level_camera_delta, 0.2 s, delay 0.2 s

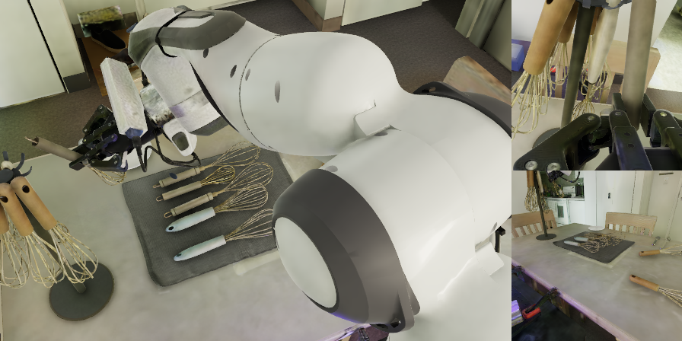R -313 599 517, -86 45 -24, -35 -19 92, 18. Camera 958, 0 77 63, 100 0 0

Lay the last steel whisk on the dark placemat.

R524489496501499498482
